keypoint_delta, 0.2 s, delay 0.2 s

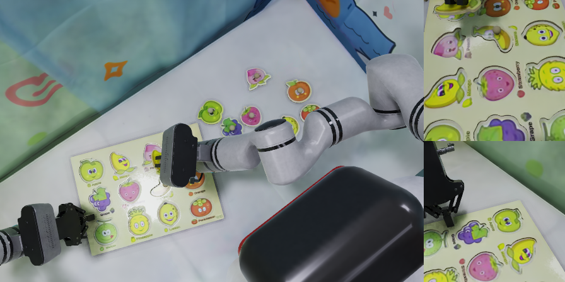R -104 790 92, -62 78 3, 4 -1 100, 11. L -268 846 -24, 45 87 22, 21 13 -97, 0. Camera 864, 0 99 17, 100 0 0

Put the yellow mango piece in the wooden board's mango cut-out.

R462511501501500511500500489 L500500500
